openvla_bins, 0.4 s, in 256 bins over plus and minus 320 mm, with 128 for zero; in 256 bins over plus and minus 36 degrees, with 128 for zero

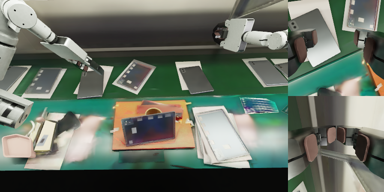R 477 -429 921, -9 -49 87, 2 -87 -49, 14. L -307 -154 834, 25 29 92, 92 24 -32, 102. Base. Head 0 54. Camera 748, -1 -59 -81

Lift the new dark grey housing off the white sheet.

128 128 128 128 128 128 34 156 121 164 158 133 117 255 128 128 128 128 128
